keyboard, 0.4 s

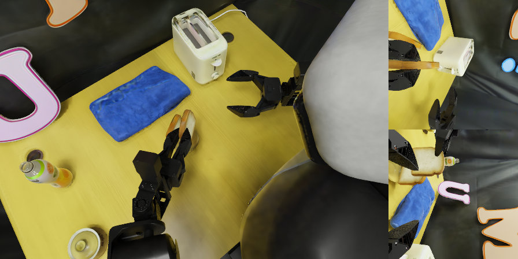R 92 629 366, -100 5 4, 4 0 100, 92. L -31 627 241, 29 32 90, 95 -19 -24, 9. Camera 810, 0 93 36, 100 0 0

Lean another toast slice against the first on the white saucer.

R> d47 r13 w29 x1 L> a2 f37 s57 i2 e7 j9 x1
